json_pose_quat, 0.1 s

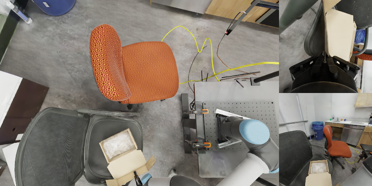R 601 333 510, 34 -70 -62, 23 -58 78, 5. Camera 557 -74 1868, 0 -15 -99, -100 2 0
{"arm": {"position": [0.601, 0.333, 0.510], "rotation": [0.422, 0.882, 0.181, 0.109], "gripper": 0.005}}

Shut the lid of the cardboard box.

{"arm": {"position": [0.599, 0.337, 0.526], "rotation": [0.379, 0.901, 0.188, 0.100], "gripper": 0.019}}
